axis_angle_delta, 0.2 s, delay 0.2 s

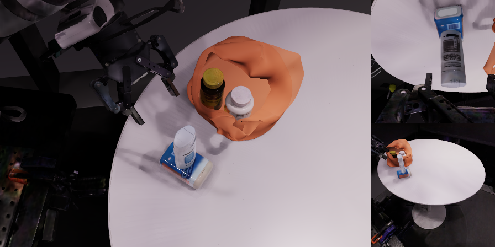R 416 172 172, 54 -45 -71, 64 77 0, 74. Camera 505 -135 801, -5 41 -91, 99 13 0

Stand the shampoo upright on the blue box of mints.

done
